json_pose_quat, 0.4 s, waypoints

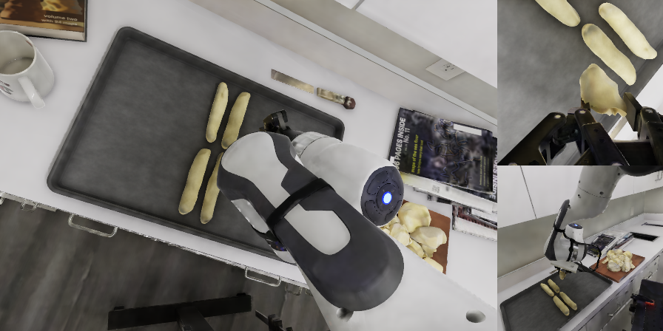R 627 -56 123, 45 1 -89, 84 32 43, 39. Camera 449 200 724, 19 -32 -93, -7 -95 32
{"arm": {"position": [0.627, -0.056, 0.123], "rotation": [0.183, 0.565, 0.792, 0.139], "gripper": 0.039}}

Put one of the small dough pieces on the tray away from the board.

{"arm": {"position": [0.735, 0.080, 0.099], "rotation": [0.180, 0.559, 0.785, 0.199], "gripper": 0.000}}
